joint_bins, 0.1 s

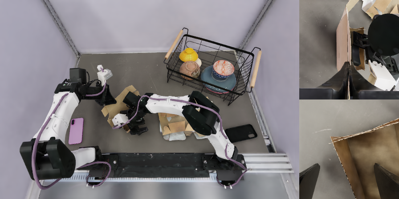R joints 60 126 91 -36 -30 -53, 177 133 26, -32 49 -81, 87 49 -4, 91. L joints 4 71 58 -50 46 26, 257 214 184, 35 -69 -63, -63 -67 40, 2. Camera -109 19 850, 48 3 -87, 0 -100 -4

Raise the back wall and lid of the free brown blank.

129 124 131 120 129 129 254 127 128 128 129 128 127 0
